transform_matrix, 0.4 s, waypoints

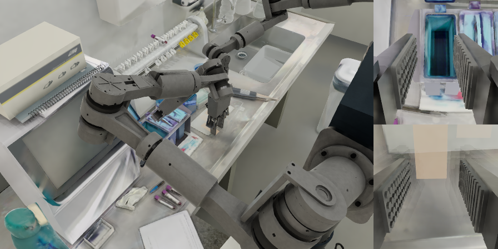R 409 -110 27, 0 0 -100, -8 -100 0, 37. L 504 116 237, 57 0 -82, 0 -100 0, 28. Camera 15 649 961, 39 -55 -73, -82 -58 0
right matrix: 0.996 -0.085 0.003 0.409 -0.085 -0.996 -0.005 -0.110 0.003 0.004 -1.000 0.027; gripper: 0.037
left matrix: 0.824 0.000 0.567 0.504 0.001 -1.000 -0.001 0.116 0.567 0.002 -0.824 0.237; gripper: 0.028

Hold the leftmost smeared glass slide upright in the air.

right matrix: 0.996 -0.086 -0.003 0.409 -0.086 -0.996 -0.001 -0.109 -0.003 0.002 -1.000 0.024; gripper: 0.038
left matrix: 0.807 -0.017 0.590 0.505 -0.017 -1.000 -0.006 0.115 0.590 -0.005 -0.807 0.238
